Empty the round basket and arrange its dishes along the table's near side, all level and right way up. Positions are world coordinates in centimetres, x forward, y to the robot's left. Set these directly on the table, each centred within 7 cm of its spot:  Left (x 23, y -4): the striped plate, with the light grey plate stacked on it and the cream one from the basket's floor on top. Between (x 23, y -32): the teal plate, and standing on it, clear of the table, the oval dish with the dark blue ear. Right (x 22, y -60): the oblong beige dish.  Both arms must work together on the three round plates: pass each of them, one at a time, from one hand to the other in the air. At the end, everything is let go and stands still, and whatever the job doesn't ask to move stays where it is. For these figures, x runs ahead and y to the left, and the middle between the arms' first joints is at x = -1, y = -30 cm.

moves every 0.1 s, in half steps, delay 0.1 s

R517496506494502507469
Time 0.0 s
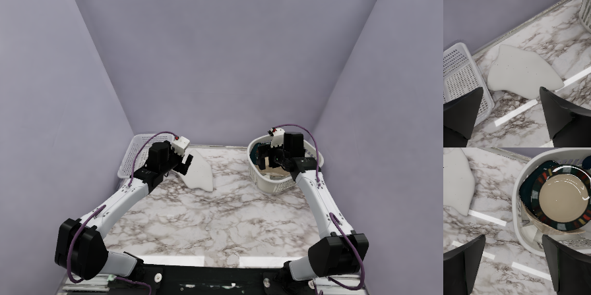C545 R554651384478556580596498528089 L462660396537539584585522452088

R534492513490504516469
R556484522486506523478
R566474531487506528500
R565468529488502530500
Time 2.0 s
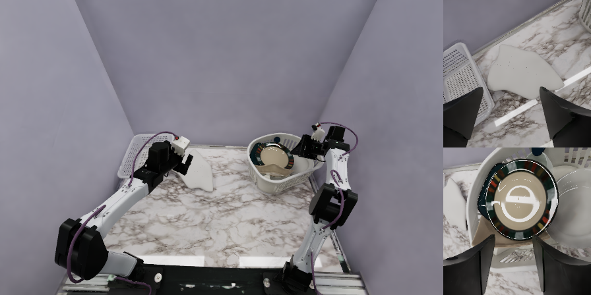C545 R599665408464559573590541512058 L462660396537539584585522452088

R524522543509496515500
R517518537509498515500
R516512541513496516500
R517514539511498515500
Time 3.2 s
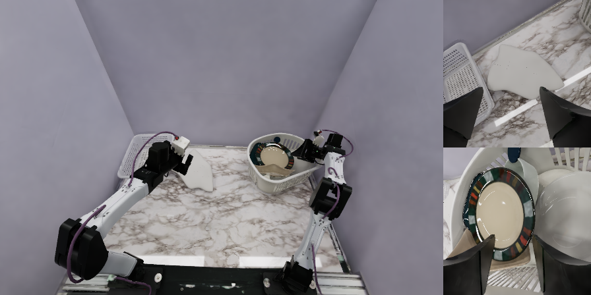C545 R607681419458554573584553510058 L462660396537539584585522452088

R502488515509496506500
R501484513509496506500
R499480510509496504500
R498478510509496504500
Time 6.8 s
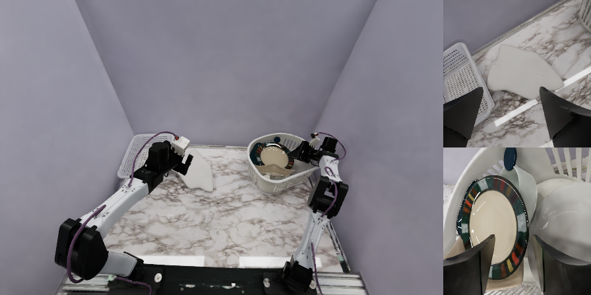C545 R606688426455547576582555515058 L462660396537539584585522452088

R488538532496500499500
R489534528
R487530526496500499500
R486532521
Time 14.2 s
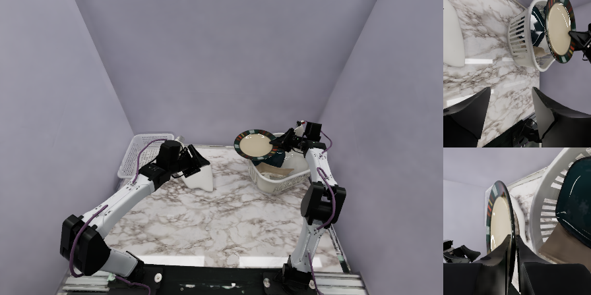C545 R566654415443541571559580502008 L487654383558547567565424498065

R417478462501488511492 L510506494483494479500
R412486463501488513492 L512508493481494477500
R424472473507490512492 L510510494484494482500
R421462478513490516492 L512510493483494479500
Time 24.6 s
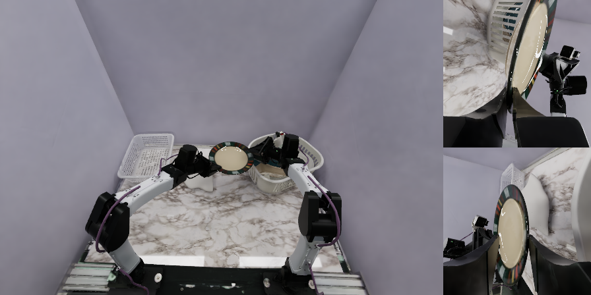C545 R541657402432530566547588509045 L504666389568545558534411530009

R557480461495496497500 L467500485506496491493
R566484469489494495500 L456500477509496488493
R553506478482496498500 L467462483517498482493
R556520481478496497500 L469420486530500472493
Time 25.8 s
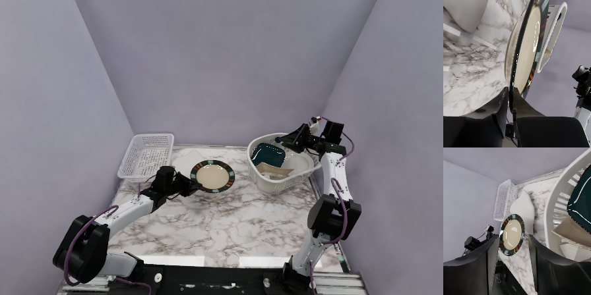C545 R575637401438530573558580517045 L479683374563548561532412536009

R545618503459494500500 L470430472531514475492
R548626514457494497500 L460438461531516475492
R537620509459496500500 L471440470528514478492
R534634504457498499500 L471446470526516480492
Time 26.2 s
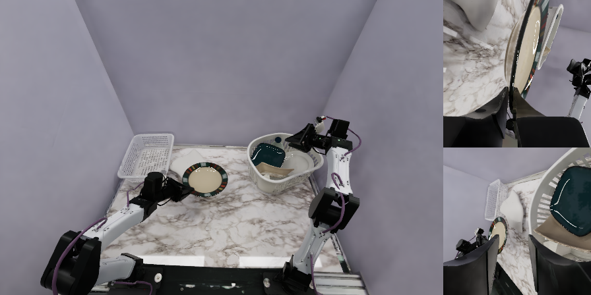C545 R584642405440537571563577514045 L470683370563545563529411534009

R529640501457500497500 L471450466525518484492
R531644508458500494500 L459462457520518485492
R525634506460500496500 L471464462520516486492
R522638502460502496500 L470472457516518487492
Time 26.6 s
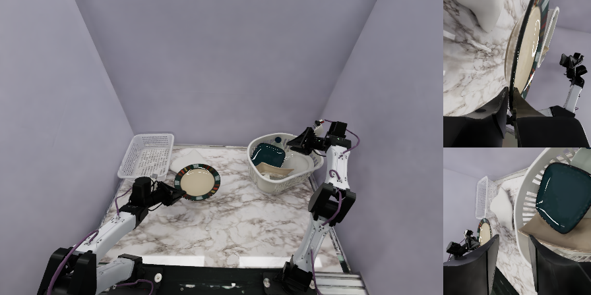C545 R589652409442544569567574509045 L461683366563541566527409531009

R517638496460502496500 L467484450511520488492
R516638496460502494500 L455494441507522489492
R514638495460502496500 L447502439504520493492
R510638494460502496500 L452508436503522495492
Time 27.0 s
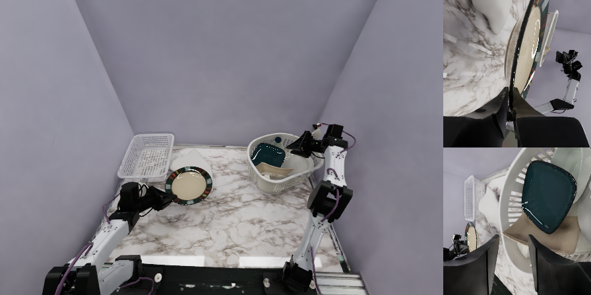C545 R592662412446551567571570504045 L451684361562541567528409530009

R509632490459500498500 L458514431502526492492
R505624487462500496500 L462520429498528491492
R501624486462500496500 L465524427497528489492
R497626481462500496500 L469524426497530487492
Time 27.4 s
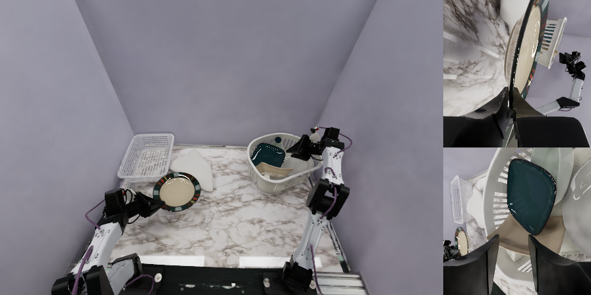C545 R596671414451557565575566498045 L437690356557546568533411532009

R495626480462498496500 L473524429496530483492
R491628479459498498500 L475516436501530480492
R488634481459496498500 L479506443506528475492
R483618477463496501500 L490502450512524470492
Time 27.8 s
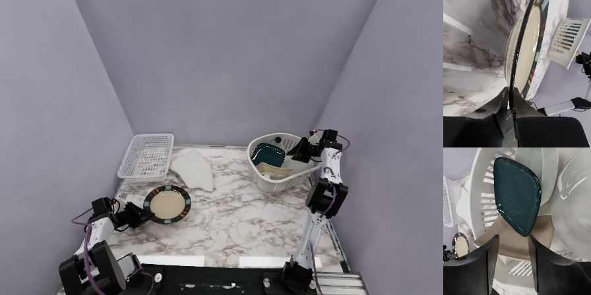C545 R598678415455563564578562494045 L425702347555558560542419540009

R480594472467496502500 L502496459515520465492
R479574470470496505500 L514490469516516461492
R477568469471496507500 L520478478517512457492
R477568469471496507500 L526468488516506454492
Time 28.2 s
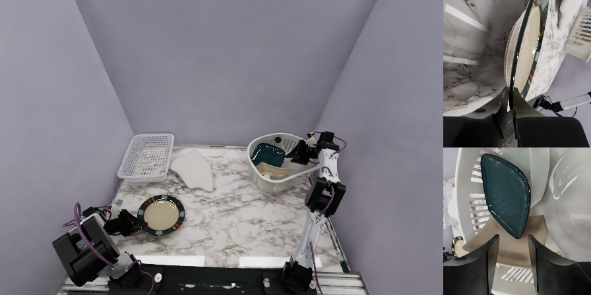C545 R599683416457566562580560492045 L418711341557561555549421536009

R477566469471496507500 L528470488513502456492
R477566469471496507500 L532472489509498457492
R481560470473496508500 L534474490504496458492
R486544474480498507500 L532476489502496459492
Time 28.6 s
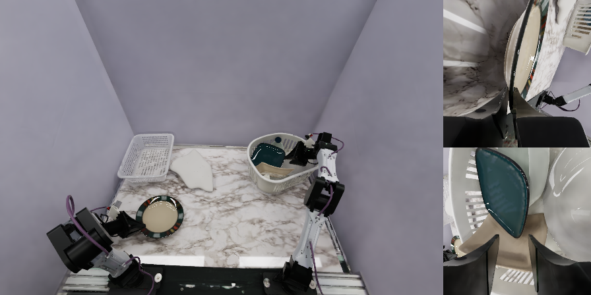C545 R597687415456569558580560490045 L416713340561556556549418529009

R493522480486500505500 L532478489500496461492
R499500489 L530482487500494461492
R500488498 L530482487497494462492
R503486503 L532478487497494464492
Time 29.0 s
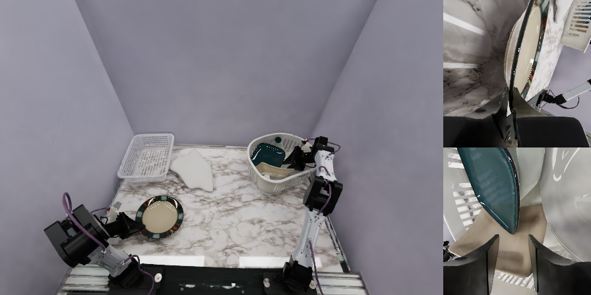C545 R595693412453572551578561485045 L416714340563553556547416527009

R503486505 L534476490497494464492
R503486505 L534472490496494466492
R505486505 L534472490494494466492
R503486505 L534472490494494466492
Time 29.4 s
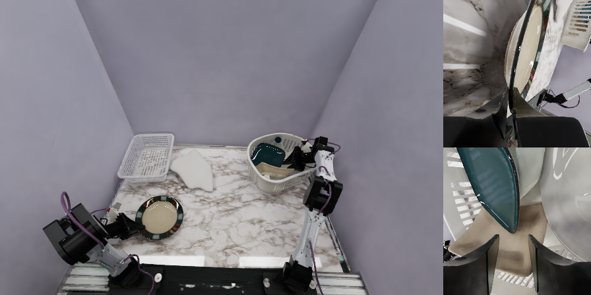C545 R595693411453573550578561484045 L416714340564552557547415526009

R503486505 L534472490492494465492
R503486505 L534472490494494466492
R503488505 L533470492494494467492
R503488505 L528468495497494472492
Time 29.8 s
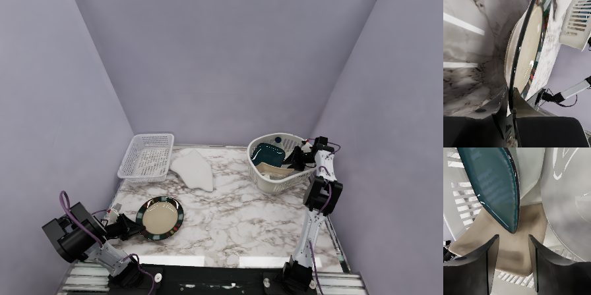C545 R595693411453572551578561485045 L416715339565551556544414527009

R503490503 L526466496497494472492
R503492503 L525468498498494475492
R501492502 L520470501500494477492
R501494502 L516474504502494482492
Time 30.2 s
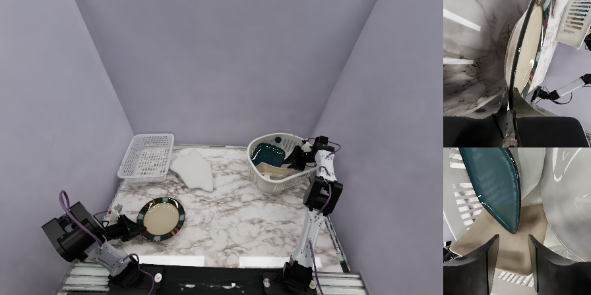C545 R595692412453572551578561485045 L418714338568550555540413529009

R502496500 L511480505503494486492
R502496500 L507486506502496490492
L503492503501496494492
hold
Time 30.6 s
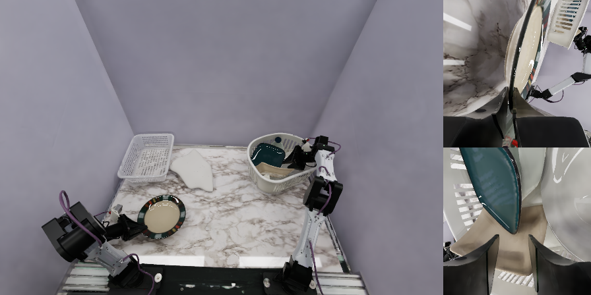C545 R595692412454572552578561486045 L420711338569544557534410528009

hold
hold
hold
hold
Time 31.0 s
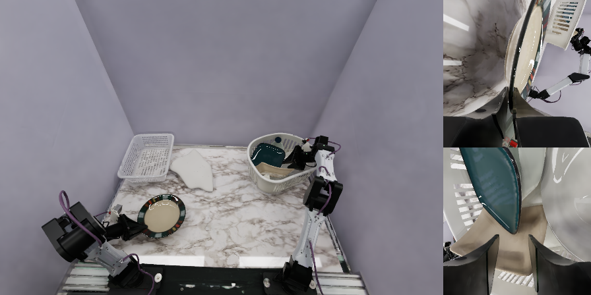C545 R595692412454572552578561486045 L420710338570543557532410529009

hold
hold
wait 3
R490508506500500502513 L497512503
R484518515500500502513 L497520503503500503492
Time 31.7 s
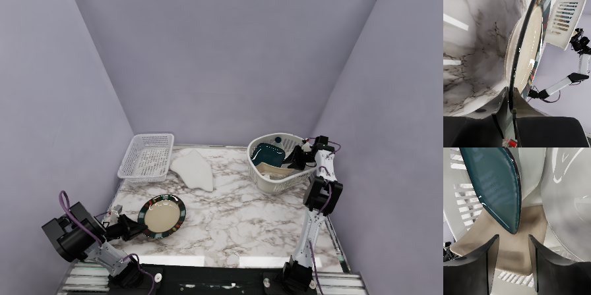C545 R595692412454572552578561486047 L420711338570543557532410529009

R483522518500502500510 L495528505506500501492
R478530521 L494534507
R474538520 L494534509507500498492
R473546518 L493534511510498501492
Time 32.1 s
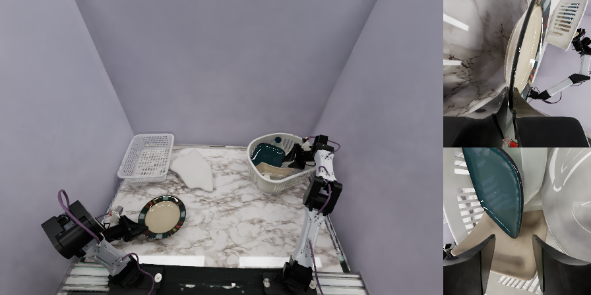C545 R595691415455570555579560487058 L420714338570543558531410530009

R477554517493500502500 L493532511512498501492
R479562517491500502500 L495532511512498501492
R482568516489502501500 L495522511510500501492
R480576514487502503500 L496514509510500502492
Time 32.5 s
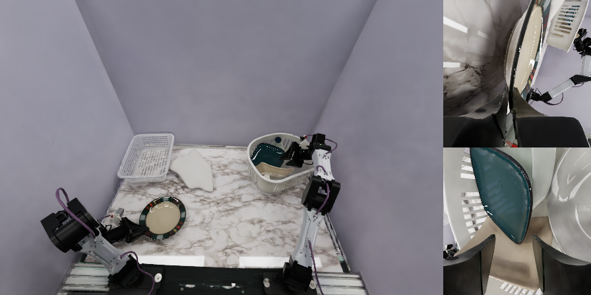C545 R593691418455569557579560490058 L419718339569541559530409528009

R483580512485502502500 L496506507508500502492
R483586510484500504500 L499504506506500501492
R483590508483502504500 L499504504
R483588508483502504500
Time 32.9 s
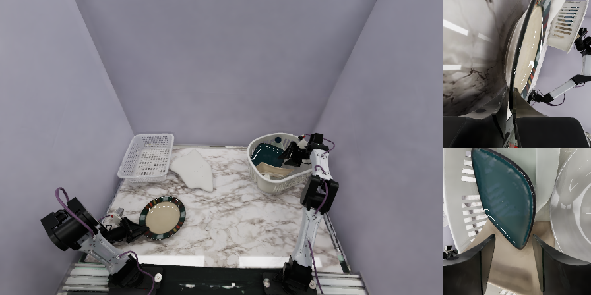C545 R592692419455568557579560490058 L419719340569541560531409527009

R484578506485502502500
R484572504485500502500
R487568501487500503500
R490568499485500502500
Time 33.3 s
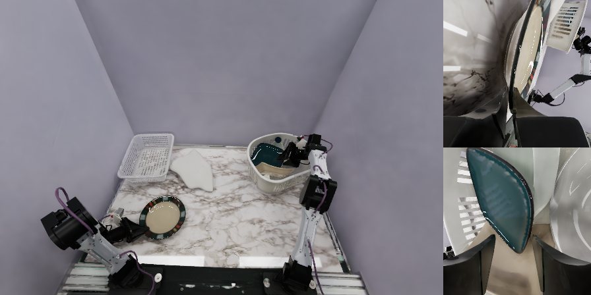C545 R591694421455569557579561490058 L419719340569540561530408526009

R490566499485500502500
R490564499485502502500
R492558498487502501500
R494534499492502500500
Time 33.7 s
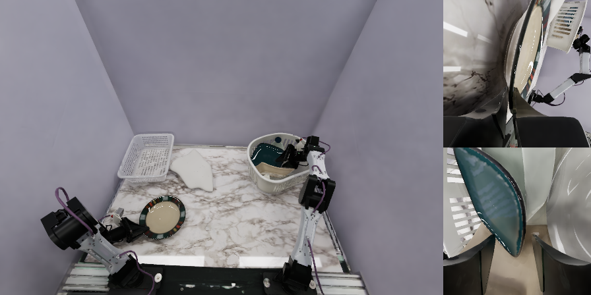C545 R590700421454570554578561487058 L419719340569540561530408525009

R498510500
R500502498
hold
hold
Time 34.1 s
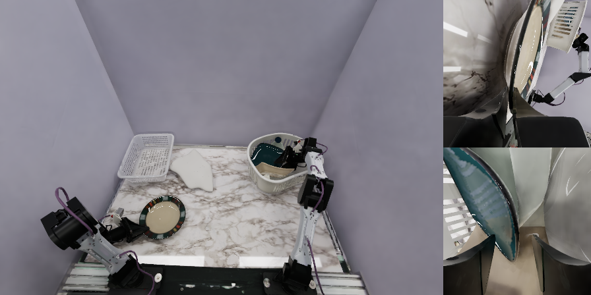C545 R590703421454572553578560485058 L419719340569540561530408525009

hold
R500494500
R500492500
R500492500
R500494500502498500460 L500500498500502500514
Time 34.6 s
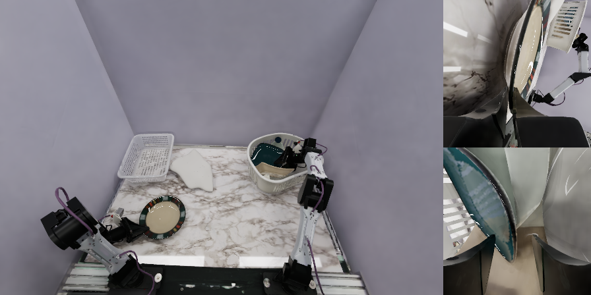C545 R589704420454572552578560485058 L419719340569540561530408525009

R500494500502500500460 L500500498500502500510
R500494500502500500460 L500500498500502500509
R500494500502498500480 L497512495496504507500
R504496499500500498485 L495516495494504509500
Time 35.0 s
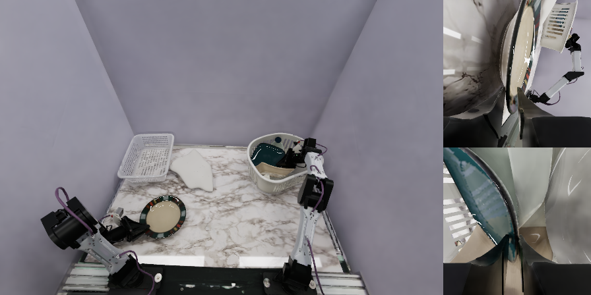C545 R589703421453571552577562485013 L419717341570535563526406523019

R504500499501498496488 L495516495494504509500
R504500499501500494488 L495516495494504509500
R504500499501498494488 L495516495494504509500
L485506486494504509500
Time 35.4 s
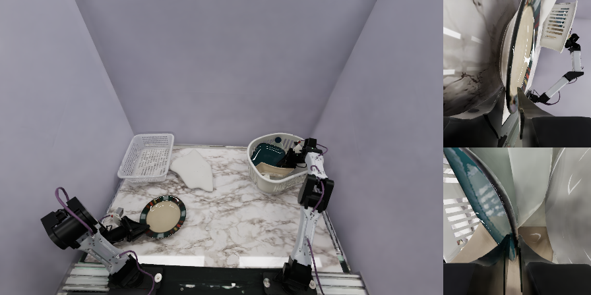C545 R589703420452570553576563485012 L419717341570535563526406523019

L475496477496504509500
R510484494506498500490 L460480463497502505500
R517470488514498503490 L454468447
R527452482521498507490 L472442456492502498500
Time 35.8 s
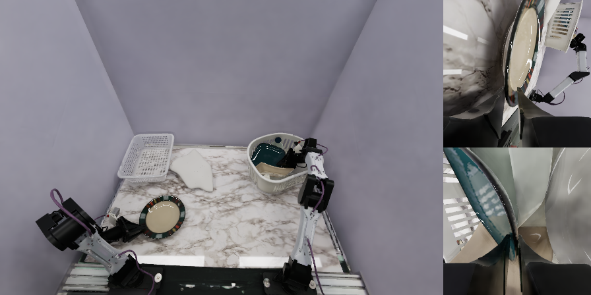C545 R589702420452570553576563486011 L414716339567538563531408523019

R535438478526498511490 L493420471490508499500
R538418479531498514492 L517402492489512501500
R540396479538496520493 L521390507490510506500
R537366483544496523494 L521390516487506503500
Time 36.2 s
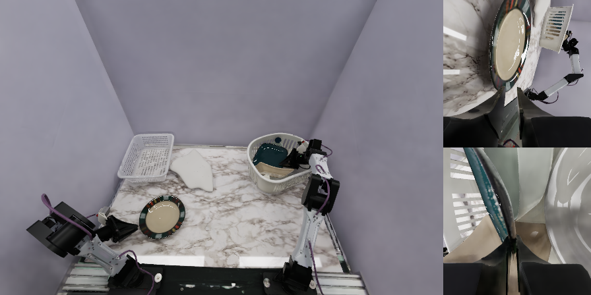C545 R592698417451565558576565491006 L410705338567539563531408523019

R530340489547494526494 L522392520484502500500
R513348497546492524494 L515428512483498496500
R497338503547488524494 L512440509485496494500
R483356504542486523494 L510468501485494494500
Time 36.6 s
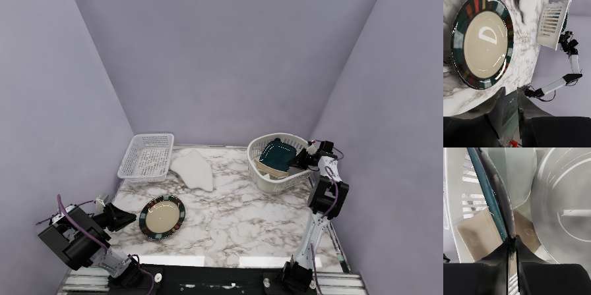C545 R601692415453559565574567493006 L412691342568543560535410524019

R477352500541484527494 L507460506488496497500
R476368498535484525494 L505470505493498502500
R478378497531486524494 L501476502
R477386494530486522494 L500490498
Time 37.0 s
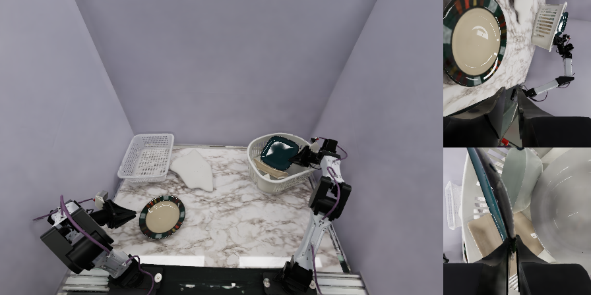C545 R601686416451554569572569498006 L413686343568543559532410529019

R477390494528486519494 L499496496
R479392495529486518494
R479392495529486518494
R479398495527486517494
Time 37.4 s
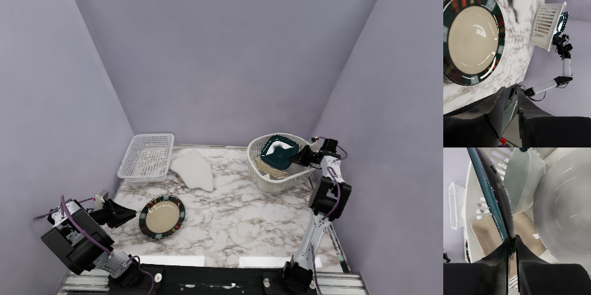C545 R601684416451552570571570498006 L414685343568543559531410530019

R479416493523486516494
R479448493515486514494 L497504497
R481480495507486514494 L499506498
R484504496501488511494 L499506498
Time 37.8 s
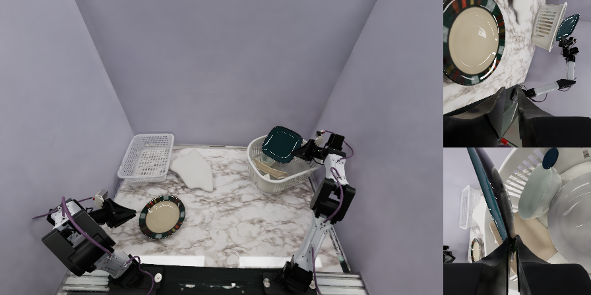C545 R600671416448542574569572508006 L413684343567544559533410530019

R488512499498492508494 L498504500
R494516500497496505494
R497518503
R503520503
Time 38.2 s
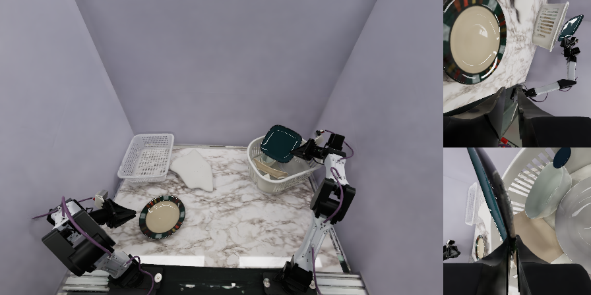C545 R598670415443539573566574512006 L413685342567545559533411531019

R503520503
R503520503
R501516502
R501508502
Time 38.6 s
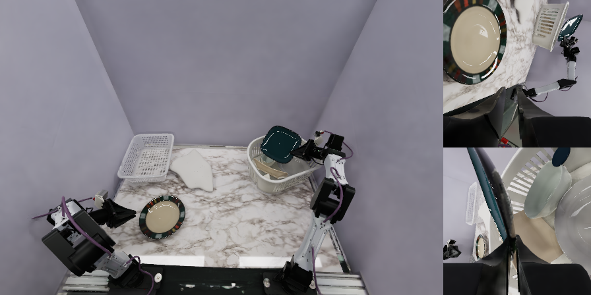C545 R598672415443539572566575511006 L413685343567545559533411530019

hold
hold
hold
hold
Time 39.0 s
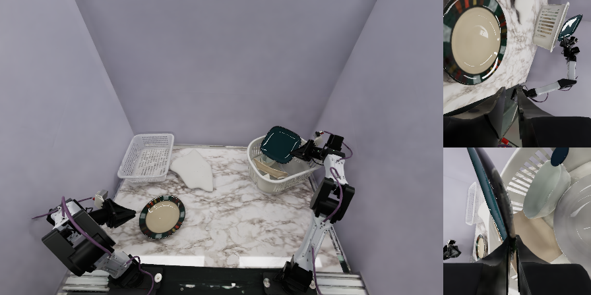C545 R598672416443539572565575511006 L413685343567545559534411530019

hold
hold
hold
R485478486500496508494
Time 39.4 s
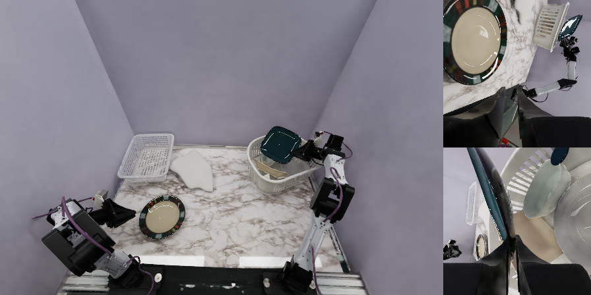C545 R598672415443539572565575511006 L413685343567545559534411530019

R468456473498492518494
R447442456494488523494
R431430439493484527494
R418420426493482527494
R424422433498484522494
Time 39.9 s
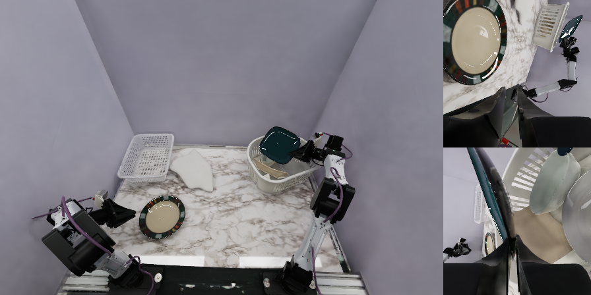C545 R596671412439538569559581507006 L413685343567545559534411530019

R417426429498482518494
R410438426496482516494
R405454418492482516494
R417464427490484514494
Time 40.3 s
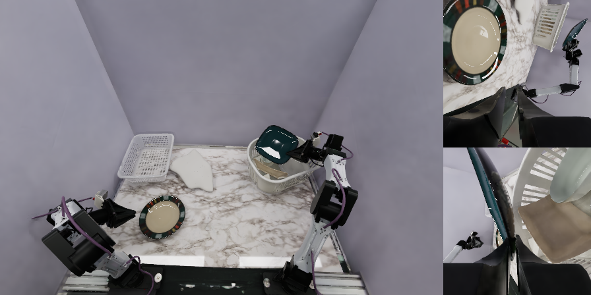C545 R587663405434536566553584507006 L413685343567545559534411530019

R418470426491484512494
R418476424489484510494
R411484411485486511494
R422484425489486510494
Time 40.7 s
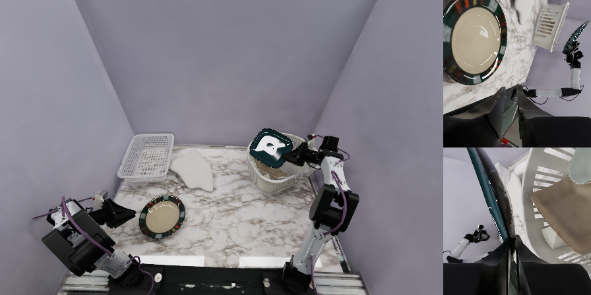C545 R578661397430537561550587505006 L413685343567545559534411530019

R422488425490488506494
R425494423489490503494
R418506415484490504494
R431506429487492503494
